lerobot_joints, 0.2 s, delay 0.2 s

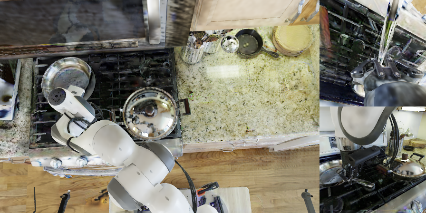R joints 30 35 13 -98 -11 134 26, 512 449 96, 3 1 -100, -39 92 0, 30. Camera 190 93 1421, 25 -2 -97, -5 -100 0
{"j1.pos": 30.3, "j2.pos": 35.0, "j3.pos": 12.8, "j4.pos": -98.4, "j5.pos": -11.5, "j6.pos": 134.4, "j7.pos": 25.7, "grip.pos": 34}

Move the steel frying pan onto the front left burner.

{"j1.pos": 30.3, "j2.pos": 34.5, "j3.pos": 12.9, "j4.pos": -98.4, "j5.pos": -11.3, "j6.pos": 134.0, "j7.pos": 25.6, "grip.pos": 0}
